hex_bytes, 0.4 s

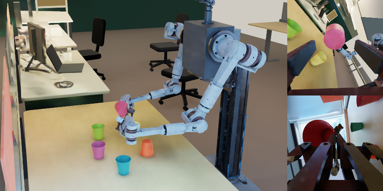R -121 766 1815, -3 -6 -100, 15 99 -6, 3. L -107 732 1704, -16 1 99, 55 -83 10, 77. Camera 954, 0 34 94, 100 0 0

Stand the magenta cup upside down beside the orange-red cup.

8017F180783682C818FFF82A81480880680780201D
